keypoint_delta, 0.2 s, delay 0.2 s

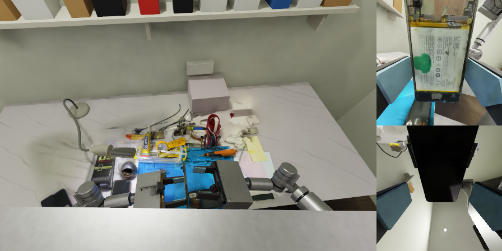R 39 563 173, -97 -23 -3, 10 -26 -96, 82. L -16 597 156, 98 -13 14, 10 -26 -96, 72. Base. Camera 830, 1 82 57, 100 -1 0

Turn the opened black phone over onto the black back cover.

R496500498499500503501499495 L500500500499503510501498490 B500500500
